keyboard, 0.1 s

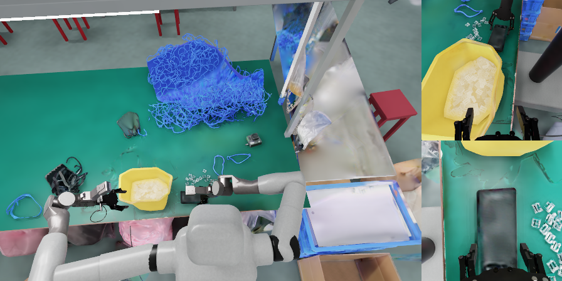R -69 1324 401, -47 88 10, 0 -11 99, 69. L -419 1158 339, 71 67 21, 29 -1 -96, 70. Camera 1359, 0 87 50, 100 0 0

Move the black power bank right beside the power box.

R> a1 f5 x3
